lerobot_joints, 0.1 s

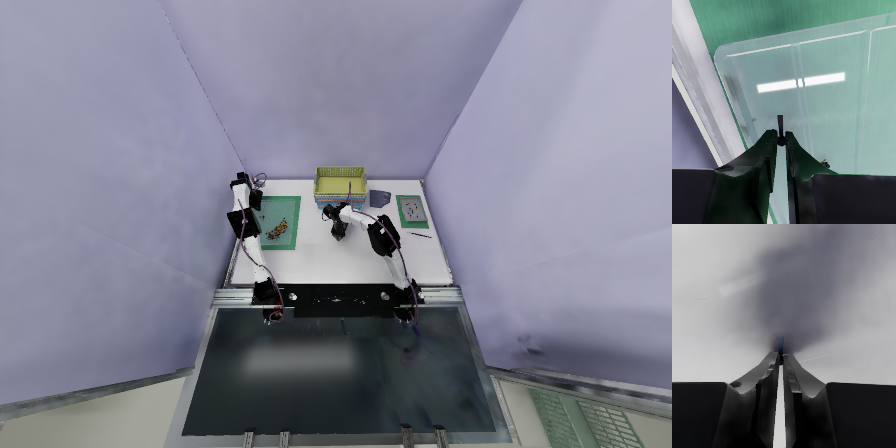R joints 42 130 104 -62 8 63, 308 -7 19, 13 -8 -99, -34 -94 4, 6. L joints 19 151 141 -65 7 26, 511 477 26, 31 -3 -95, -14 -99 -1, 6. Camera -169 17 954, 52 -1 -85, -1 -100 1
{"right_j1.pos": 42.0, "right_j2.pos": 130.3, "right_j3.pos": 104.0, "right_j4.pos": -62.0, "right_j5.pos": 8.0, "right_j6.pos": 62.8, "right_grip.pos": 7, "left_j1.pos": 19.0, "left_j2.pos": 151.1, "left_j3.pos": 141.3, "left_j4.pos": -64.6, "left_j5.pos": 7.4, "left_j6.pos": 26.3, "left_grip.pos": 7}

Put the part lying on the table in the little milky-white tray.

{"right_j1.pos": 42.0, "right_j2.pos": 129.1, "right_j3.pos": 105.8, "right_j4.pos": -63.3, "right_j5.pos": 8.0, "right_j6.pos": 62.8, "right_grip.pos": 1, "left_j1.pos": 19.1, "left_j2.pos": 149.6, "left_j3.pos": 141.7, "left_j4.pos": -65.5, "left_j5.pos": 8.8, "left_j6.pos": 26.0, "left_grip.pos": 2}
